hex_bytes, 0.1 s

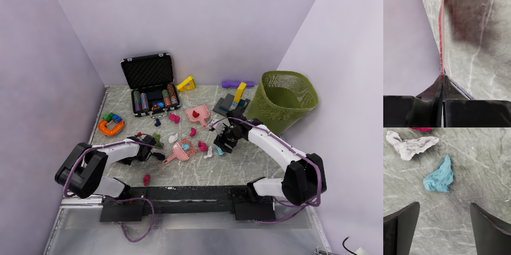R 190 764 362, -35 91 20, 42 -3 91, 67. L -368 788 292, -79 54 29, 49 84 -24, 1. Camera 858, 2 86 52, 100 -2 0

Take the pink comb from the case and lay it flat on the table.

8088047FC7F48038083D98007FA8028087F980CFFF
